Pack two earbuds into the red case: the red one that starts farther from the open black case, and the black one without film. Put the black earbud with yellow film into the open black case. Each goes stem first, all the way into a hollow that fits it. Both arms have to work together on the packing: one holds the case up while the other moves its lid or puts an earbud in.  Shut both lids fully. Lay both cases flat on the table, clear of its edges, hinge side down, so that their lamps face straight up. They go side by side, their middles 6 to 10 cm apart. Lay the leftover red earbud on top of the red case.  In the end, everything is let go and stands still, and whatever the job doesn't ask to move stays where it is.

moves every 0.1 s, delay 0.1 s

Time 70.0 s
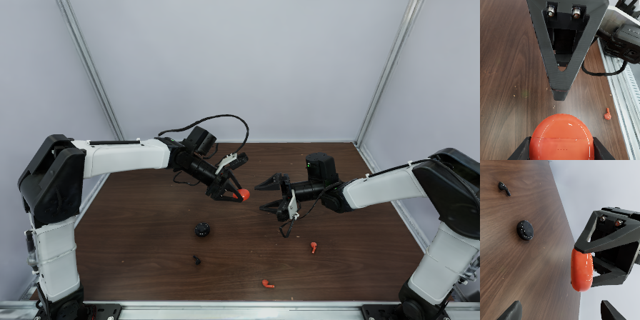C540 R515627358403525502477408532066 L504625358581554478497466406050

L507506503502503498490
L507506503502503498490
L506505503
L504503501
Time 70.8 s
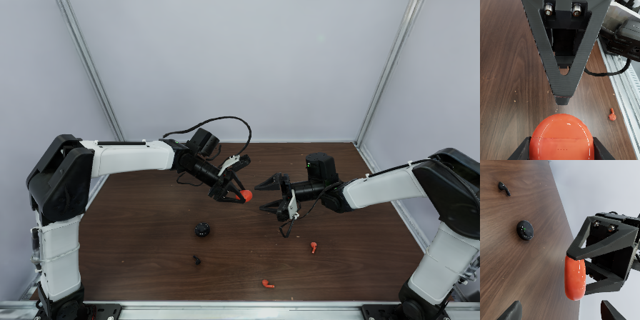C540 R515627358403525502477408532066 L506627359582552476492469405050

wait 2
R496502500
R492503500500500501500
R485506499
R480507498501501502500
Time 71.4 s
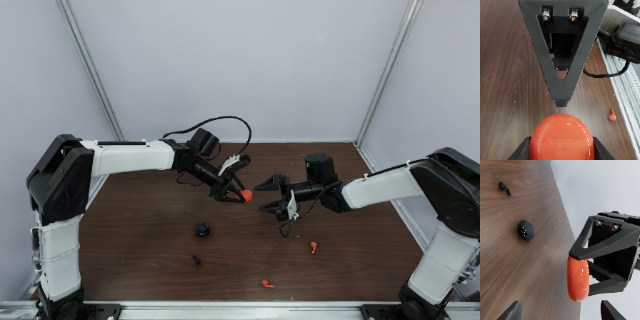C540 R514628358403525501477408533066 L506627359582552476492469405050

R483505499502502502500
R489502500502503503500
R494503500501503502500
R498504499501503501500
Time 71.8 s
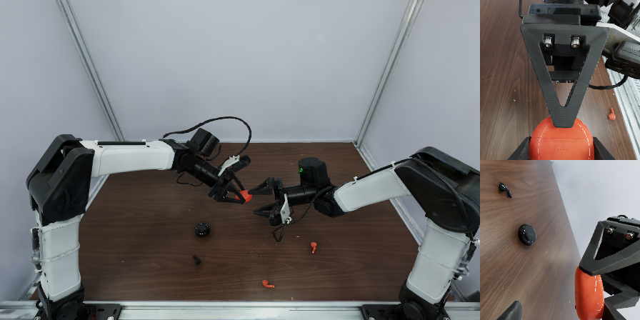C540 R510630357403524501477408531066 L506627359582553476493468405050

R501505499
R504505497
R507508496
R509510494
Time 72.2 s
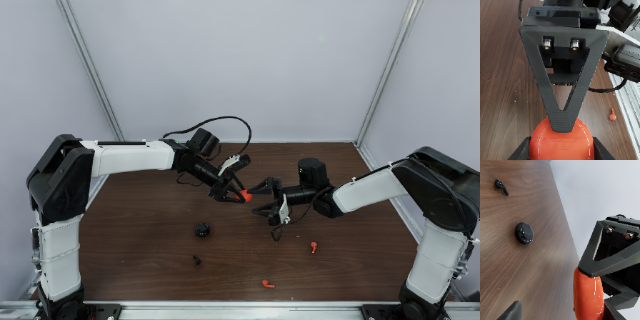C540 R509630357403523502478407530066 L506627359582552476492469405050

R510512494
R511515494
R510517493497501499500 L498499502
R510520492496501498500 L499499501
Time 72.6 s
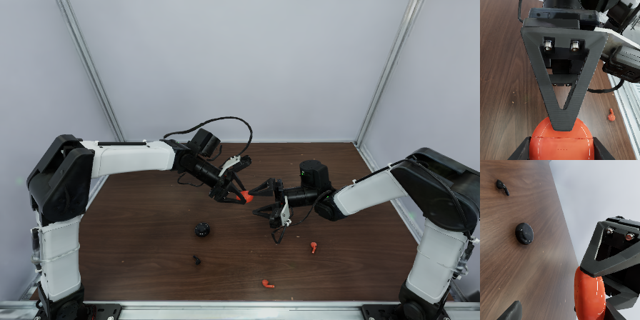C540 R510630356402522502480406528066 L506627358582552475492469405050

R514517493496501498500
R518515493495501497500
R520514494494501497500
R518512494495501496500
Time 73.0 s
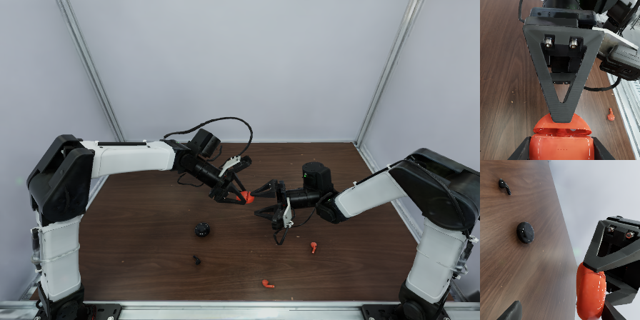C540 R512632356402521503481406527066 L506627358581553475492468406050

R516507494496501497500
R515500494
R515495494
R515493495
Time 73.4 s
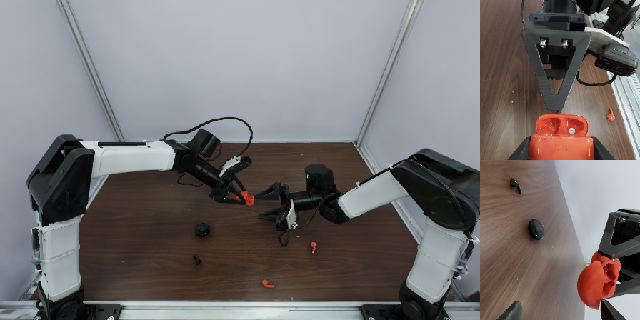C540 R515634356403524503478408532066 L506627358581553475492468405050

R512495494
R510499493
R508501493
R507501493
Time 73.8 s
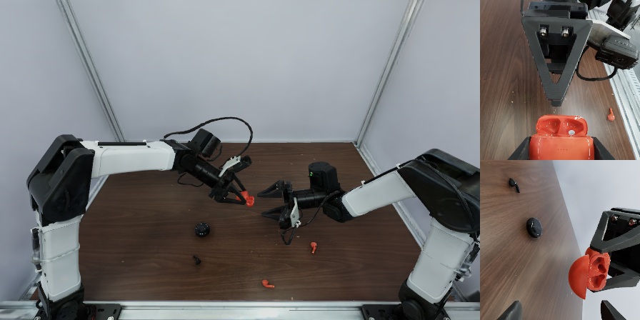C540 R517633356403523503479407531066 L506627358581553475492468405050

R507500494
R507499494
R505498495
R503497497
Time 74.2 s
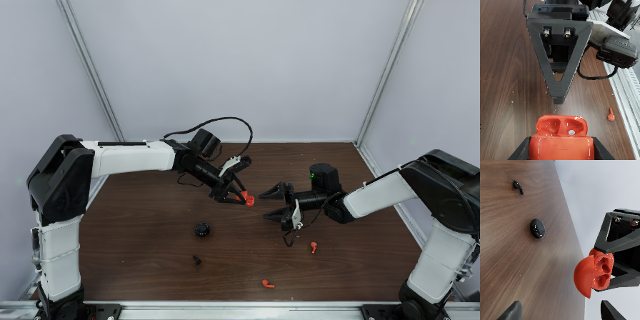C540 R518633355403524503478408532066 L506627358581552475492468406050

R501498499
hold
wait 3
R500501496498502500500
R499500491495504500500
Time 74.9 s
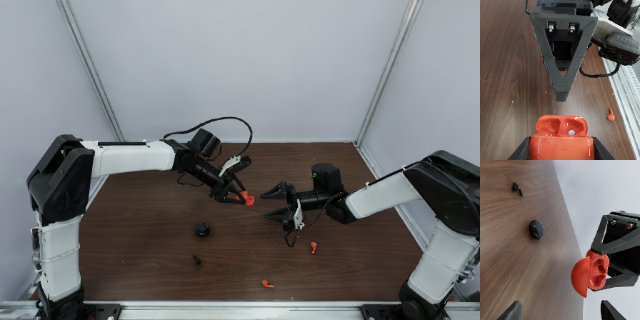C540 R519633355403524503479408532066 L506627358582552475492468405050

R498496478488511501500 L502498503501500497490
R495489470483518502500 L503498507502500495490
R489485458476525504490 L508495515506499488490
R486482458470531505490 L512495521509499483490
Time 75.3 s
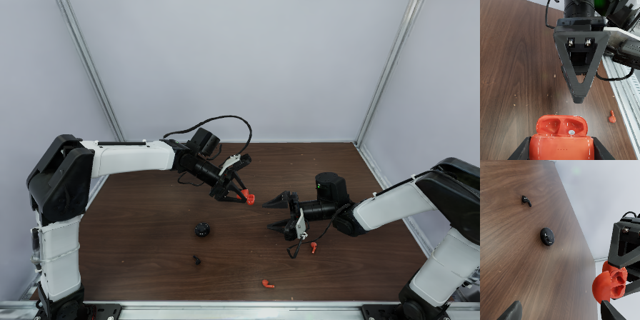C540 R520634345404526506479413544064 L507625359583550476491470405050

R482487466465536505485 L516496526512500478490
R480492475462540504491 L519499529513500475490
R474502487459544502486 L521502531513500474490
R472514494458547500491 L522508532512500474490
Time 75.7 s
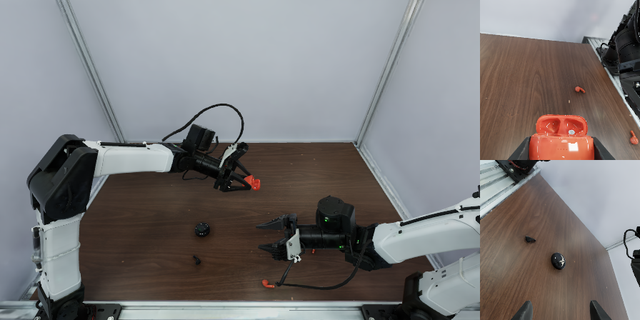C540 R512630326405527518493429570047 L512619367593532483487486402050

R464517503460549502489 L523508531511499475490
R457515509463552505494 L523504531511499474490
R453518511465553508500 L525497533511498472490
R452519509468553510500 L527490537512498470490
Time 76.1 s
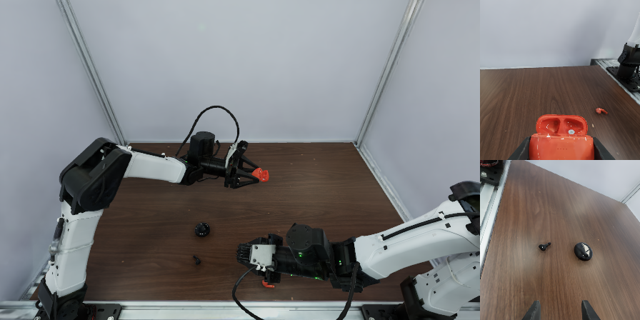C540 R500636320417541537520459589035 L519620376598511485485499401050

R452520509471552513500 L527484537511497469490
R453522507474550515500 L525484534509498470490
R463524509480543514500 L518488526506498476490
R471526510486536512500 L514493519502498481490
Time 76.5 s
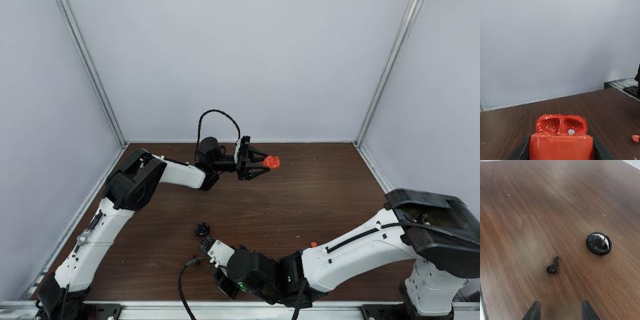C540 R480645320435550557561491578034 L528616388597482482485518403050

R485522512492525509500 L508499511498497489490
R490516512497518507500 L505502508496496493490
R495506508500511505500 L504508507494495496490
R494497506502509505500 L505511508494495497490
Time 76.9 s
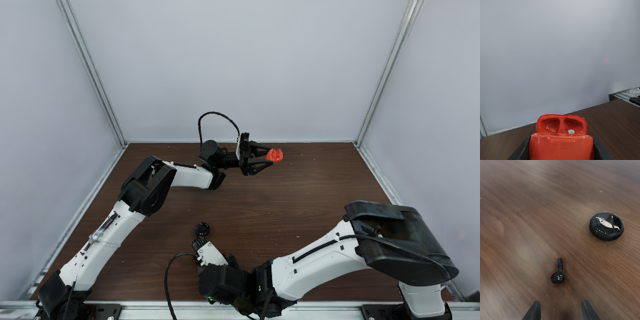C540 R477653322443553562573499568034 L529612389594475479485522404050

R494493505503507505500 L506513509494495498490
R495492505503506505500 L506514509494494499490
R495494505503506504500 L506516509493495499490
R495494505503505504500 L504512508494495500490
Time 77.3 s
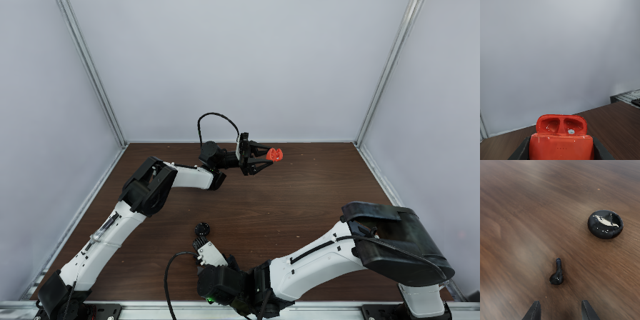C540 R477653322444553563575500566034 L529613390594473480486521403050

R495494504503505503500 L502508506496496500490
R497496502502503502500 L502502503
R498497501502502502500
R499498499
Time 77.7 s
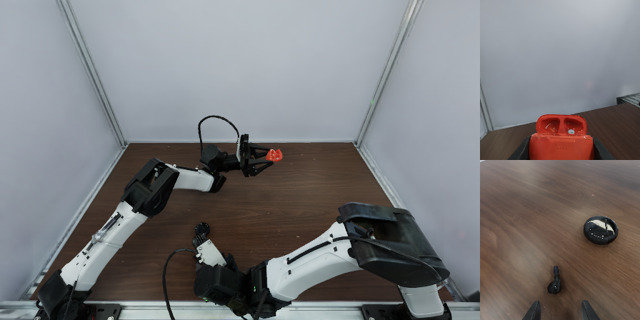C540 R476652324445550567578501563034 L529615393595471486491518402050

R499499498 L501501498
R499500497 L501501498
R499500498
hold
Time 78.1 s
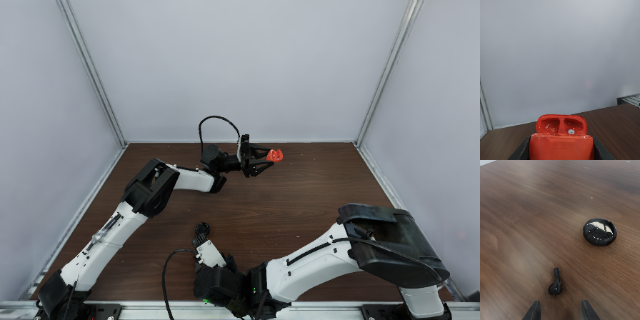C540 R476652323445549568578501563034 L530616392595472486491516402050

L499498499
L499497498
L499497498
L499496498
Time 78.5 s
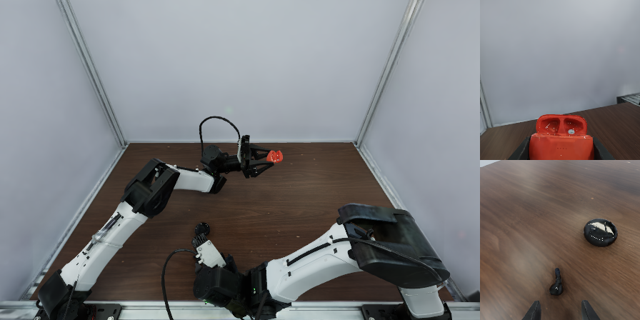C540 R476651323445549568578501563034 L530617392595472487491516402050

L499495498
L499495498
L499495499
L499495499
L499495499
L499495499
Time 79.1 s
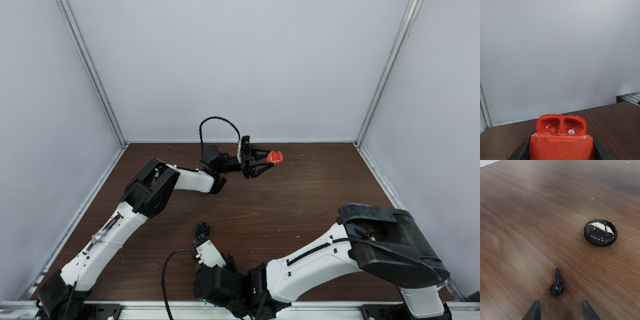C540 R476651323445549568578501563034 L530617392595473486490516402050

L499494500
L499494500
R499504500 L499494500
R497506501 L499495500
R493511503499500499500 L499495500
R490513504499501499500 L500496500
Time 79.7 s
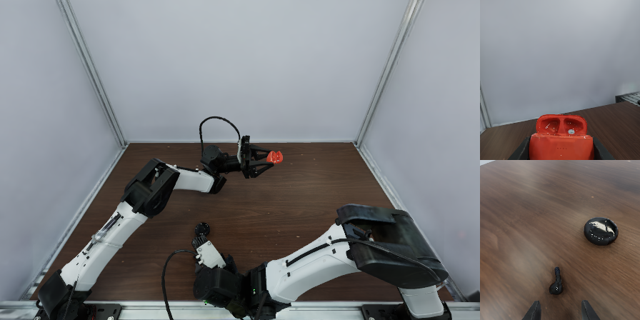C540 R476653323445549568578500563034 L530617392595473486490516402050

R489508504 L500497500
R489504506 L500498500
R492502508500501501500
R491502509
